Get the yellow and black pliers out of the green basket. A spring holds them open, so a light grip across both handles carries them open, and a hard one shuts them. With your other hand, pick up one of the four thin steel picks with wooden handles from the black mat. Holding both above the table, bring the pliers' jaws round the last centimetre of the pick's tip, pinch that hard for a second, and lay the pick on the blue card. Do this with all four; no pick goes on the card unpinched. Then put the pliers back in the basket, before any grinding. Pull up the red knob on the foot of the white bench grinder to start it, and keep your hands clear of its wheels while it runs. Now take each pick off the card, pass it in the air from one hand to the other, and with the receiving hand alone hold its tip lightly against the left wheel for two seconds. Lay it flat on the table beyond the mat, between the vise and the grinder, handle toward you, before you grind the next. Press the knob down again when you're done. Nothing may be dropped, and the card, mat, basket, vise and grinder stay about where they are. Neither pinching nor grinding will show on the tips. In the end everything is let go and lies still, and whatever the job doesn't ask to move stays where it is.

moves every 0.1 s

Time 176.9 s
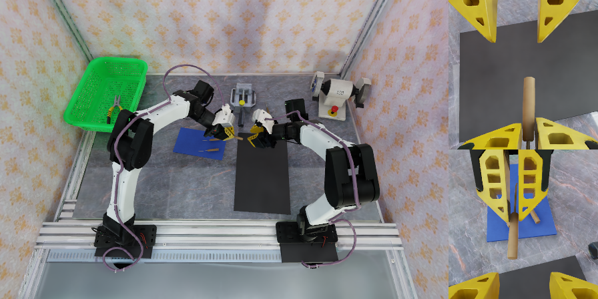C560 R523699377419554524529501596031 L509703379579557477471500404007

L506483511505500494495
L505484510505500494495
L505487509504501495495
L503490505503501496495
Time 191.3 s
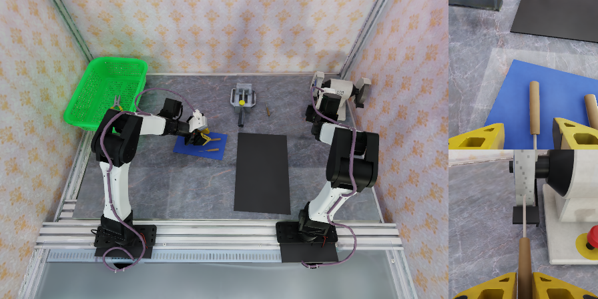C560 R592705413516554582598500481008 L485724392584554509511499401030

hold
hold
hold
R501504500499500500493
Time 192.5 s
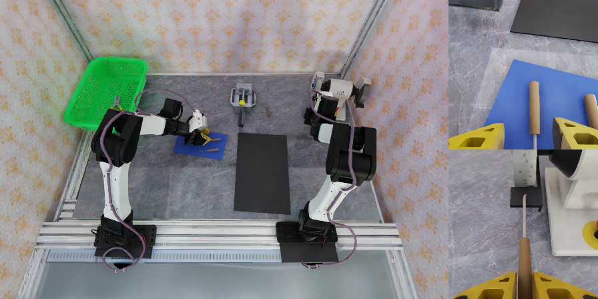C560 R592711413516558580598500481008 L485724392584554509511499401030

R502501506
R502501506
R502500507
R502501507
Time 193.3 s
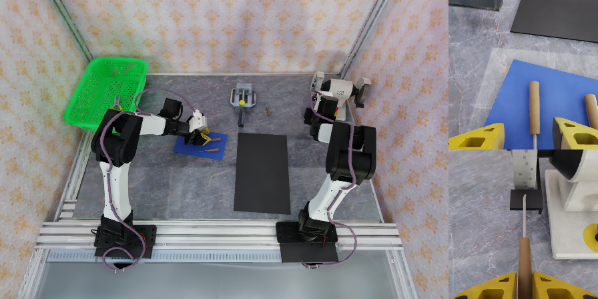C560 R592712414516557580598500481008 L485724392584554509511499401030

R502500510
R502500510
R502500509
R502500509
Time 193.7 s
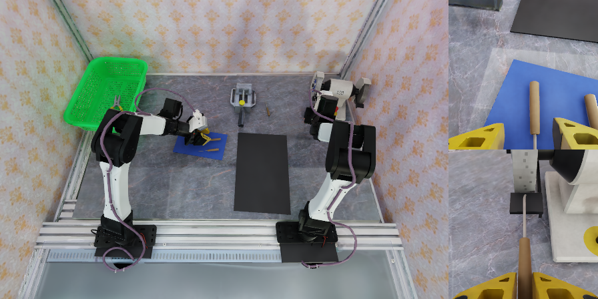C560 R592712415516557581598500481008 L485724392584554509511499401030

R502500509
R502501508
R502500507
R502500507
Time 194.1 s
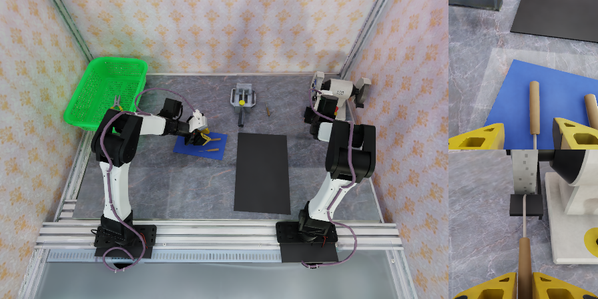C560 R592712416516557581598500481008 L485724392584554509511499401030

R502500507
R502500505
R501500503
R501500502
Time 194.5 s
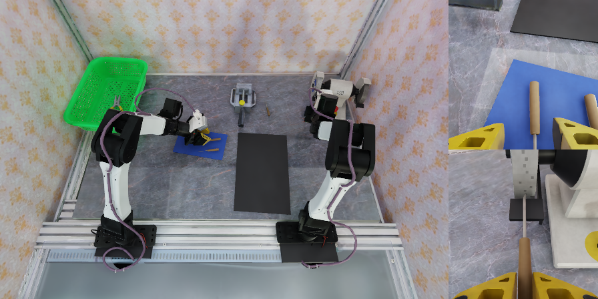C560 R592712417516557581598500481008 L485724392584554509511499401030

R501500502
hold
hold
hold
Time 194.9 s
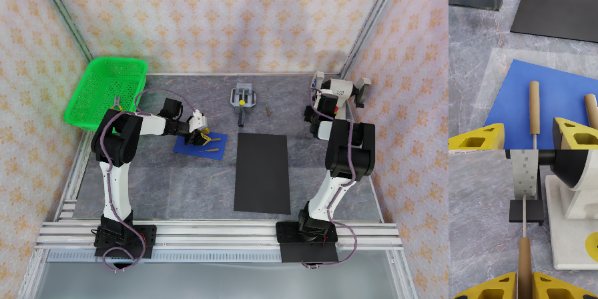C560 R592712417516557581598500481008 L485724392584554509511499401030

hold
hold
hold
hold
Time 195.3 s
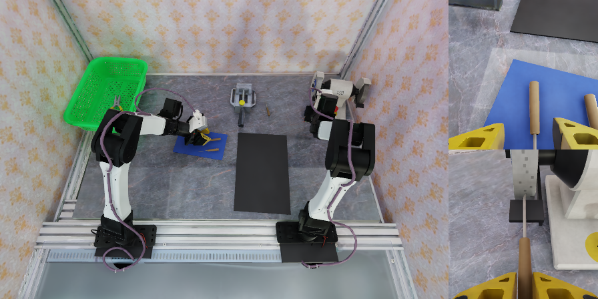C560 R592712417516557581598500481008 L485724392584554509511499401030

hold
hold
hold
hold
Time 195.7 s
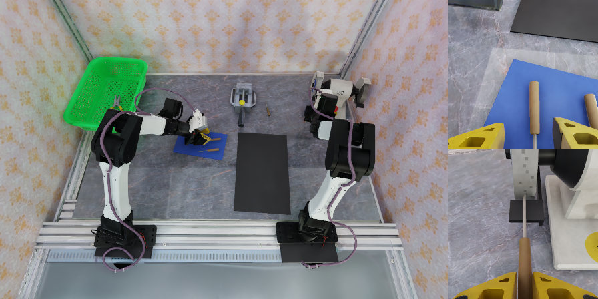C560 R592712417516557581598500481008 L485724392584554509511499401030

hold
hold
hold
hold
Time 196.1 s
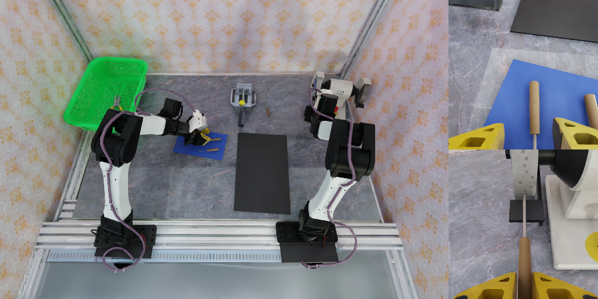C560 R592712417516557581598500481008 L485724392584554509511499401030

hold
hold
hold
hold
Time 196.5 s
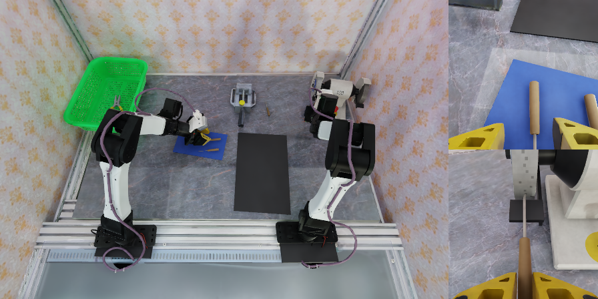C560 R592712417516557581598500481008 L485724392584554509511499401030

hold
hold
hold
hold
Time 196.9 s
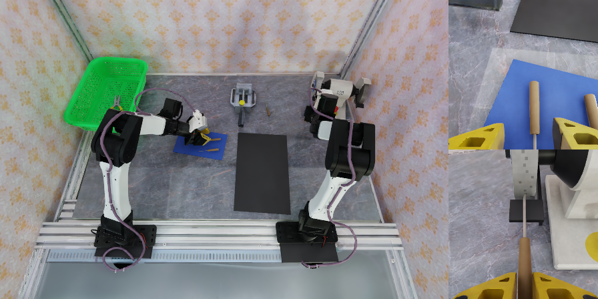C560 R592712417516557581598500481008 L485724392584554509511499401030

hold
hold
hold
hold
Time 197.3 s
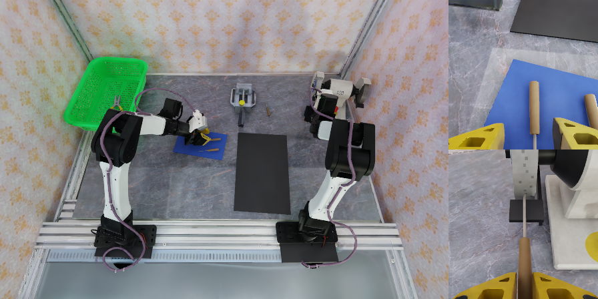C560 R592712417516557581598500481008 L485724392584554509511499401030

hold
R499498493
R498496486
R489494471500499500493
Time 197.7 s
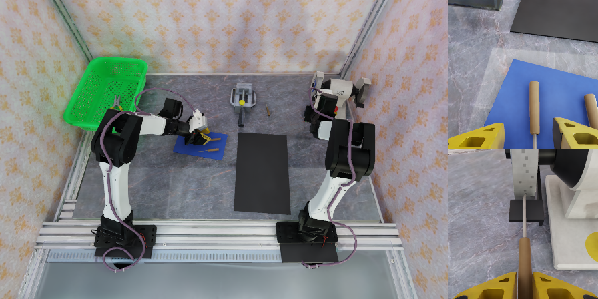C560 R592712417516557581598500481008 L485724392584554509511499401030

R480492458501498500493
R456496469501493500493
R437500490501489500493
R421505511503485500493
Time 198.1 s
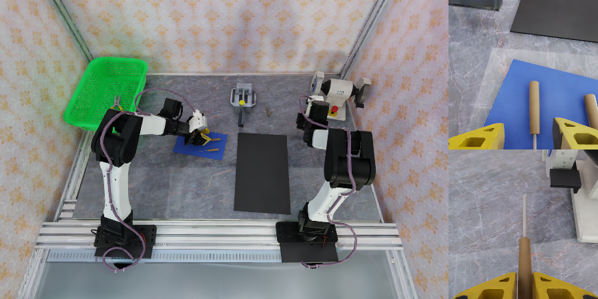C560 R579712410509557581599499489008 L485724392584554509511499401030

R421509518503486500493
R440520528503491501493
R456522539505494501493
R477520539507498501493
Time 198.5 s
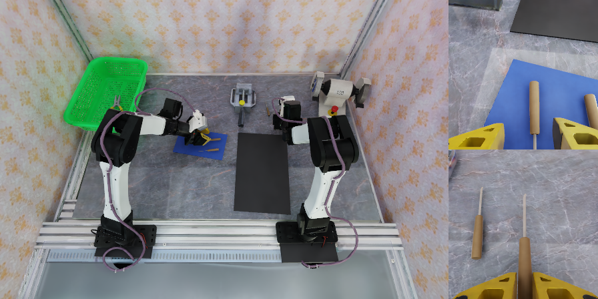C560 R559724418499560580600498503008 L485724392584554509511499401030

R489518534507500501493
R495509521507501502493
R496502514507501502493
R500500500500500500493
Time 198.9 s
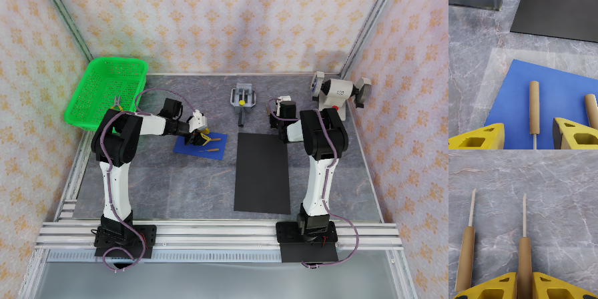C560 R558730424499558582600498503008 L485724392584554509511499401030

R500500500
R502501496
R500501496
R500500496
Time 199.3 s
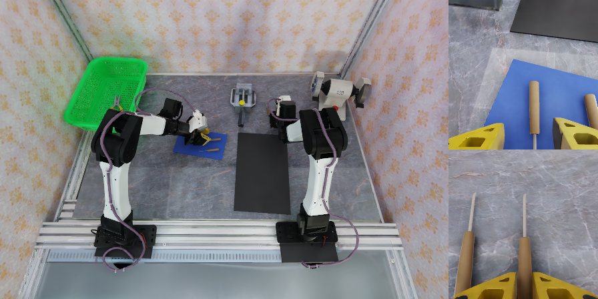C560 R558730425499557582600498503008 L485724392584554509511499401030

R499499496
R498497497499500500493
R496493498500500501493
R494489499501500502494
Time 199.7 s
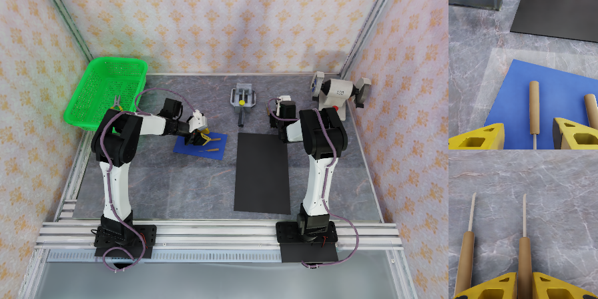C560 R558730425499557582600498503008 L485724392584554509511499401030

R494494499
R496500499
R497500499
R497499499
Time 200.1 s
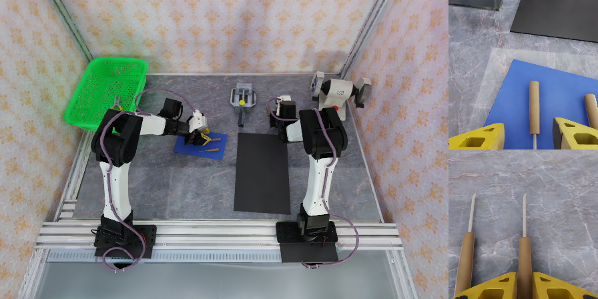C560 R558730425499557582600499502008 L485724392584554509511499401030

R497499498
R497499498
R497499498501500501514
R497499498501500501510
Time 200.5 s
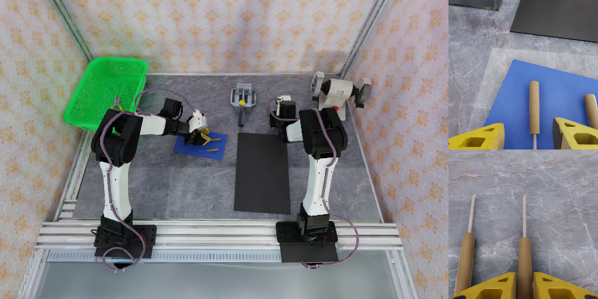C560 R558730425499557582600499502014 L485724392584554509511499401030

R497499498501500501508
R497500498
R498500497
R498501497
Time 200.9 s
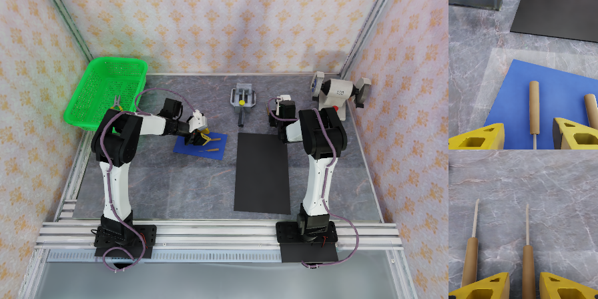C560 R558729426498556583600500502018 L485724392584554509511499401030

R500502497
R500494493
R501485490
R496466477500495499500
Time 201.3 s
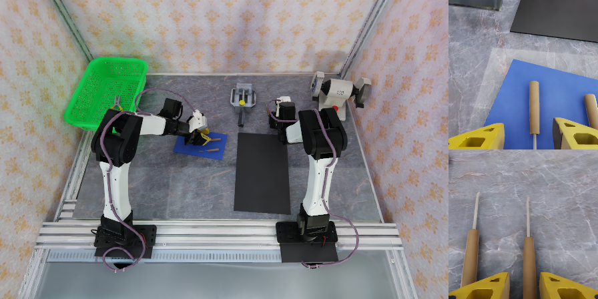C560 R558730423498557582600500502018 L485724392584554509511499401030

R492449463500490499500
R479443452501476500500
R466447445502463501500
R458464437499454500508
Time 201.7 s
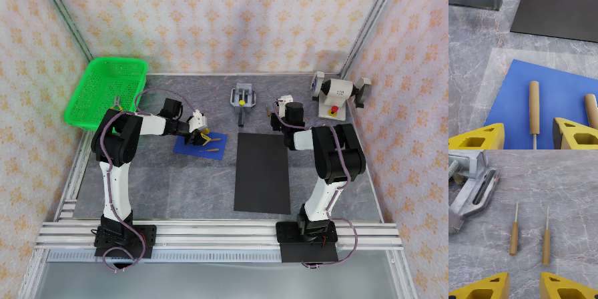C560 R552713410482553583598500521019 L485724392584554509511499401030

R453477430496449499508
R455478428496448499508
R454476425497446500500
R454477425497446500505
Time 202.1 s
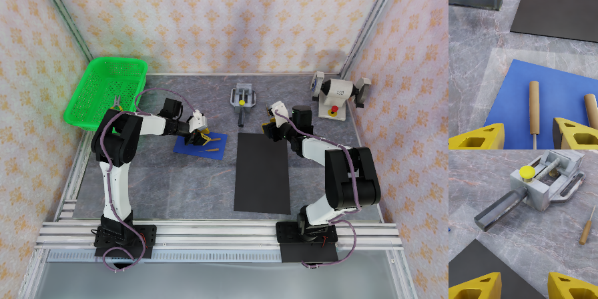C560 R539704392448554566578499562029 L485724392584554509511499401030

R454479425496446501500
R457483443496452501500
R458481461498457503500
R466484475499467504500
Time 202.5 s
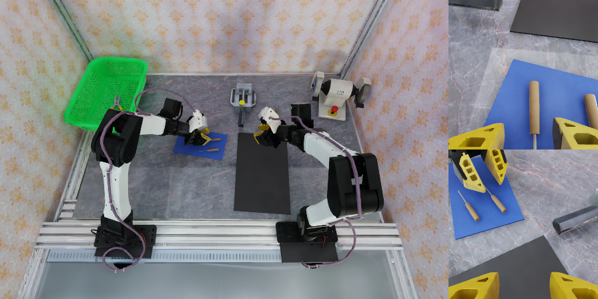C560 R528700381427556540547498588031 L485724392584554509511499401030

R473494480496474503500
R485497481495483503500
R490494484496488503500
R494491486497492504500
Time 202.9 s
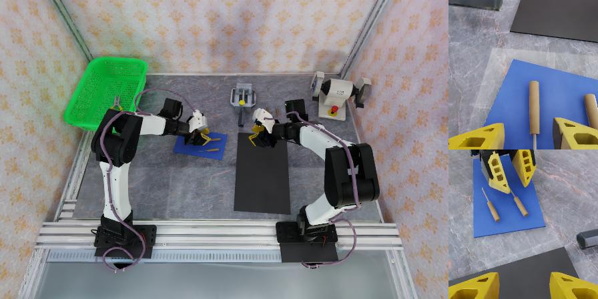C560 R524701379423557529535499594031 L485724392584554509511499401030

R494491489497493504500
R494490490497494504500
R494490490497494504500
R495492491497495504500
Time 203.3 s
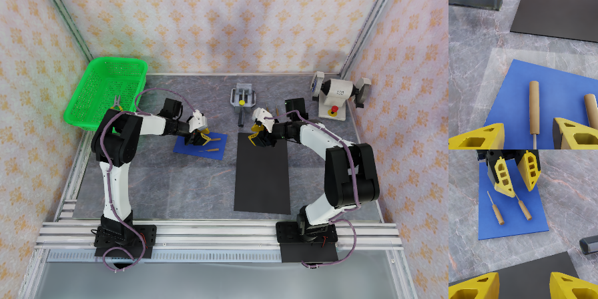C560 R524700379421555527532500595031 L485724392584554509511499401030

R497496491497497503500
R499499493497498502500
R500499496
hold
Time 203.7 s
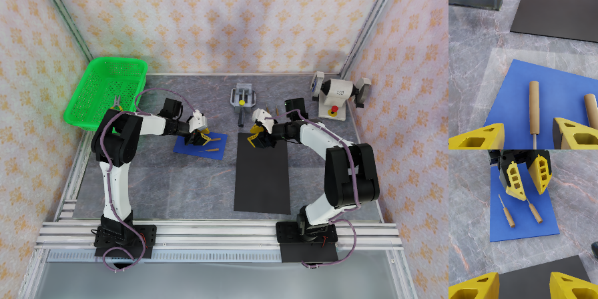C560 R523699376419554523529504596031 L485724392584554509511499401030

hold
R501499502
R501499502
R501499502
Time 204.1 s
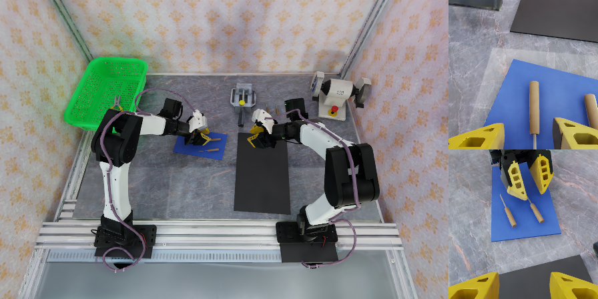C560 R523699376419554522529504596031 L485724392584554509511499401030

R501499502
R501499502
R501499502
R500499502
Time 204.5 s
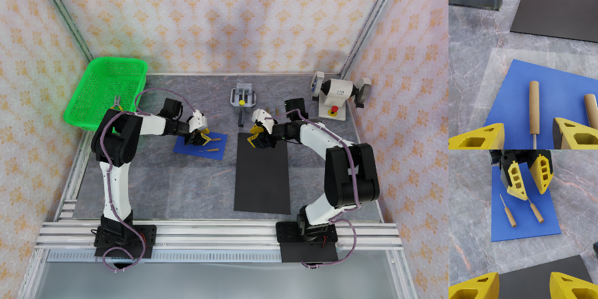C560 R523699376419554522529504596031 L485724392584554509511499401030

hold
hold
R501499502
R501499502
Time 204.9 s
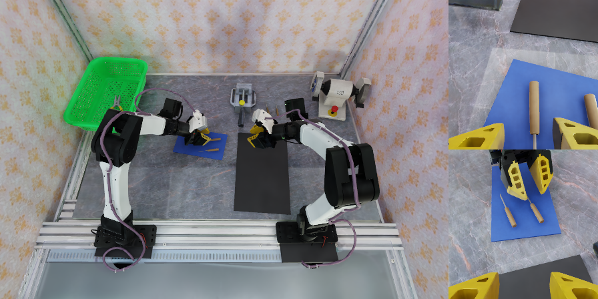C560 R523699376419554522529504596031 L485724392584554509511499401030

hold
hold
hold
hold
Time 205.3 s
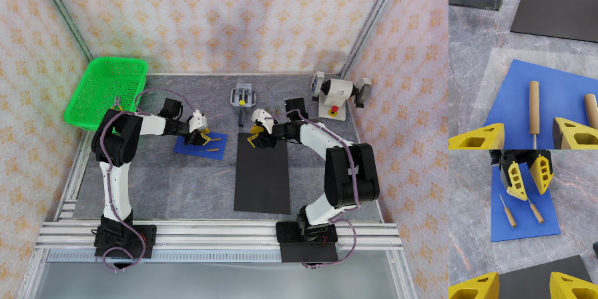C560 R523699376419554522529504596031 L485724392584554509511499401030

hold
hold
hold
hold
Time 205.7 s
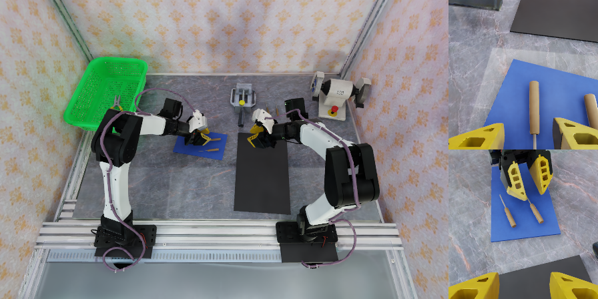C560 R523699376419554522529504596031 L485724392584554509511499401030

hold
hold
hold
hold
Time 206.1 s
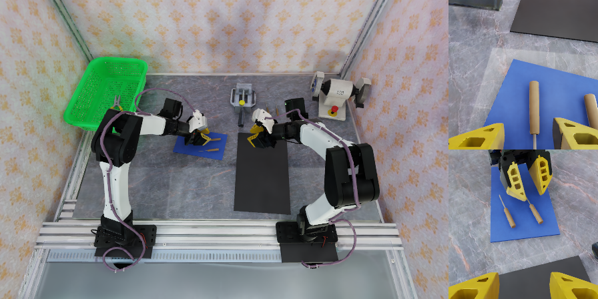C560 R523699376419554523529504596031 L485724392584554509511499401030

hold
hold
hold
hold
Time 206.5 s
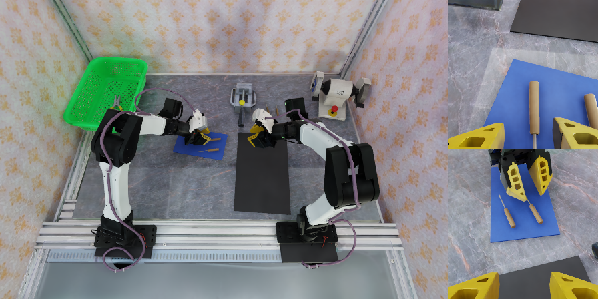C560 R523699376419554523529503596031 L485724392584554509511499401030

hold
hold
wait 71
L504503498
L509507496
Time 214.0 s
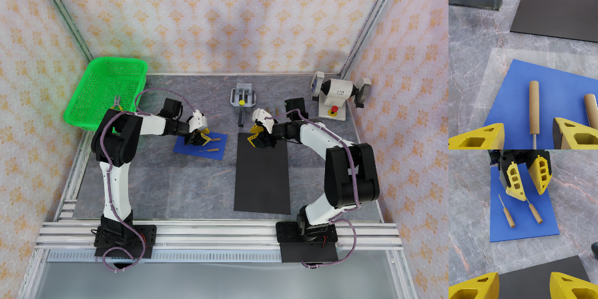C560 R523699376419554523529503596031 L485724392584554509511499401030

L509511497
L510516498
L507518498
L502520498
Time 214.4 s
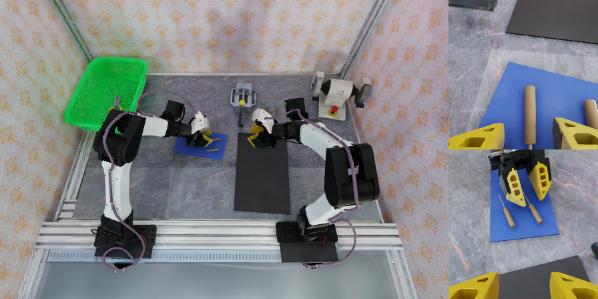C560 R523699376419554523529503596031 L487726391584553508510499401030

L500516499
L501511500
L501509501
L501508501
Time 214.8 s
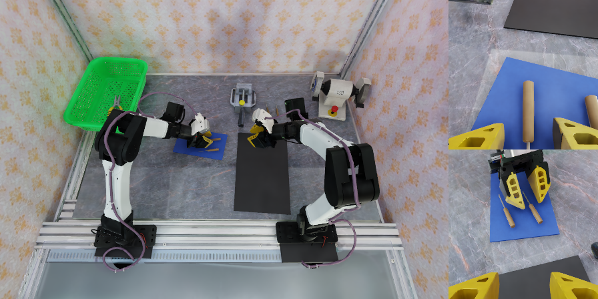C560 R523699376419554523529503596031 L487727391584553508510499401030

L501509500
L501509500
L501508500
L501506500
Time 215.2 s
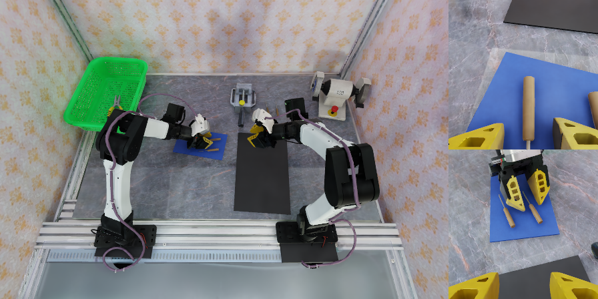C560 R523699376419554523529503596031 L487729391584553509511499401030

L501502500
L500502499
L500502499
L500502499
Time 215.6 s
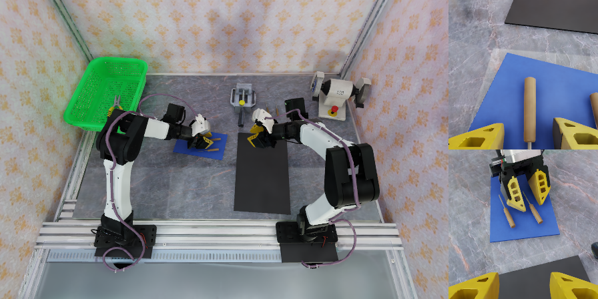C560 R523699376419554523529503596031 L487729391584553509511500401030

hold
hold
hold
hold
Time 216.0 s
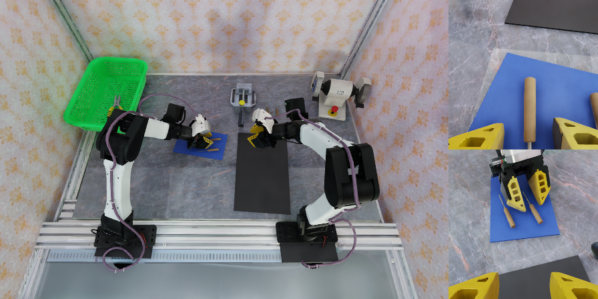C560 R523699376419554523529503596031 L488729391584553509511500401030

hold
hold
hold
hold
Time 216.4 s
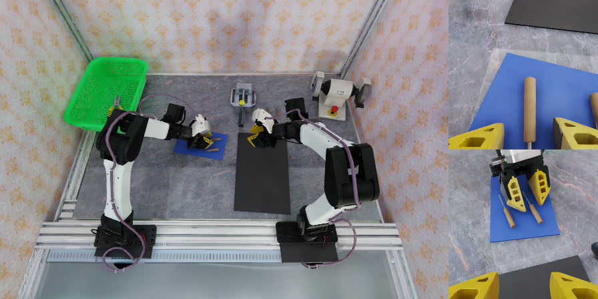C560 R523699376419554523529503596031 L488729391584553510511500401030

L499501499499500501470
L499501499499500501470
L499502498498501501487
L499501498498501501494
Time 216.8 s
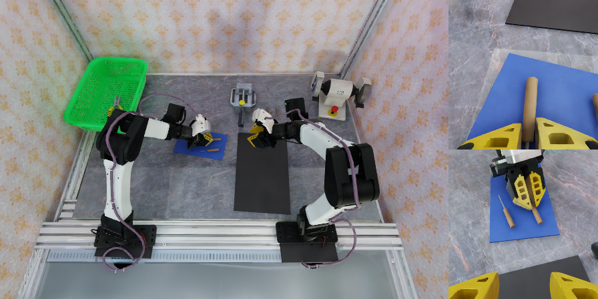C560 R523699376419554523529503596031 L488729391584553510511501401007

L499501499498501500494
L499501499499500500494
L499494500500500500494
L499487500502500499494
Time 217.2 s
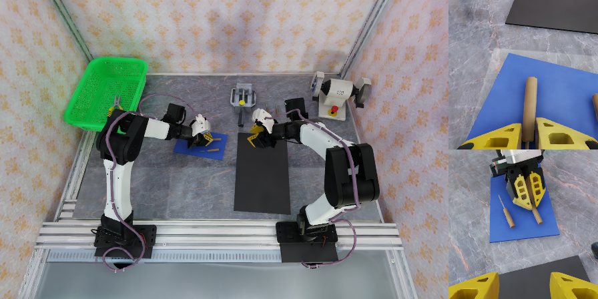C560 R523699376419554523529503596031 L488729391584553510511501401007

L501469499501502499494
L502450498501504499494
L513431494503514499494
L526413493508523497494
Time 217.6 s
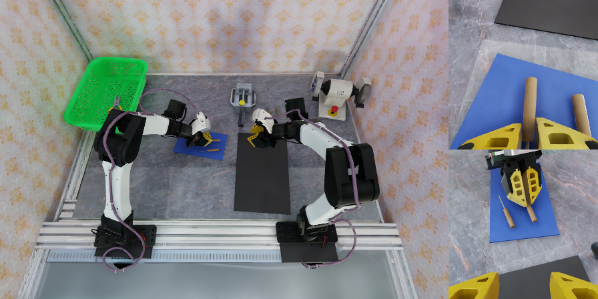C560 R523699376419554523529503596031 L488724390582558502507494400007

L539409488512530494494
L544416476511533493494
L543442469506526494494
L541465470502519495494
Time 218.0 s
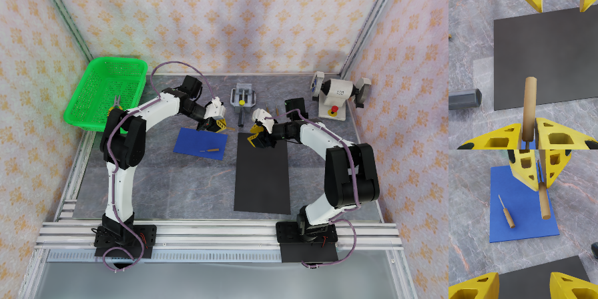C560 R523699376419554523529503596031 L503702387581557487479507402007

L531487476498512496494
L523492487499507495494
L513486498501504494494
L508479504503502493494
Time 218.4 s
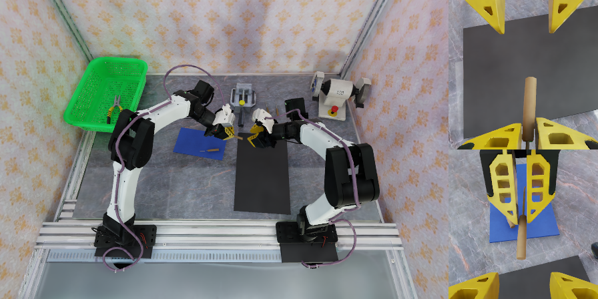C560 R523699376419554523529503596031 L509705380578558478472501404007

L506477506504501492494
L506479505504501492494
L506480505503501492495
L505480505503501493495
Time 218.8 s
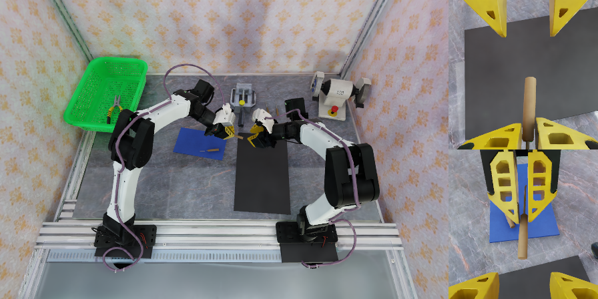C560 R523699376419554523529503596031 L509704380579558478472501404007

L505481504503501493495
L504483505503501494495
L503486504503501495495
L502488504503500497495
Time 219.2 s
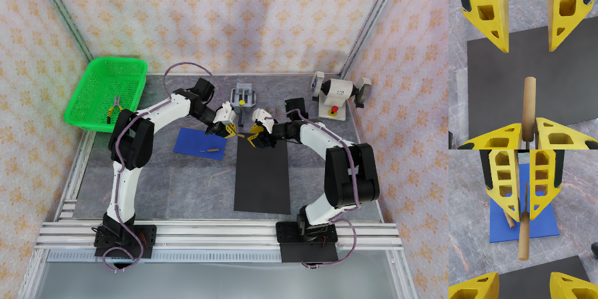C560 R523699376419554523529503596031 L510701381581554477471503404007

L501492503503500498495
L500494502
L500495501
L500495500
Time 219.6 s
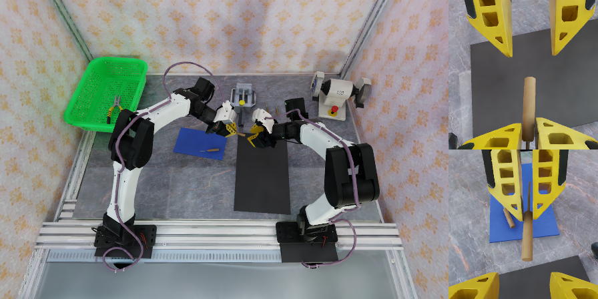C560 R523699376419554523529503596031 L511701381581554477470505405007

L499496500
L499496500
L499496500
L500497500
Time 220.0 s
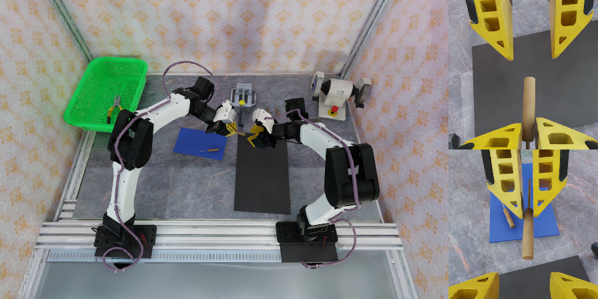C560 R523699376419554523529503596031 L511700381582553478470506405007

hold
hold
L499502500
hold
